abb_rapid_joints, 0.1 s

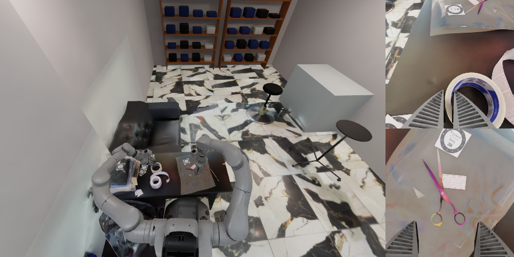R joints 38 -16 -135 -85 121 -63 6, 493 -105 84, 0 0 -100, 77 -64 0, 97. L joints -7 64 116 -69 -48 -2 -63, 566 279 36, 12 -57 -81, -98 -20 0, 13. Camera -118 -26 1244, 68 -1 -73, 2 -100 3
T_ROB_R: MoveAbsJ [37.7,-15.5,-135.2,-84.7,121.5,-62.8,6.1], vmax, fine, tool0;
T_ROB_R: g_MoveTo 97.4;
T_ROB_L: MoveAbsJ [-7.1,63.7,115.6,-69.4,-47.8,-1.5,-63.0], vmax, fine, tool0;
T_ROB_L: g_MoveTo 13.1;

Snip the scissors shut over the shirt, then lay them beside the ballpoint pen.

T_ROB_R: g_MoveTo 97.0;
T_ROB_L: MoveAbsJ [-7.6,64.0,115.7,-69.6,-48.0,-0.6,-63.5], vmax, fine, tool0;
T_ROB_L: g_MoveTo 0.0;
